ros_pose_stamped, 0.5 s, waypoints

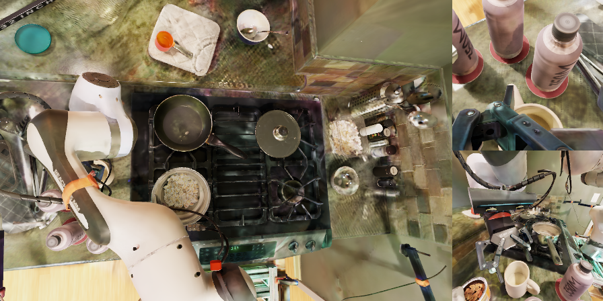R 459 488 167, -59 38 -71, 52 85 2, 87. Camera 444 216 929, 13 -23 -96, -1 -97 23
pose: {position: {x: 0.4591, y: 0.4876, z: 0.1666}, orientation: {x: -0.247, y: -0.891, z: -0.114, w: 0.363}}
gripper: {position: 0.0866}

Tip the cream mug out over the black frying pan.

pose: {position: {x: 0.5058, y: 0.4139, z: 0.1726}, orientation: {x: -0.121, y: -0.964, z: -0.043, w: 0.231}}
gripper: {position: 0.0465}
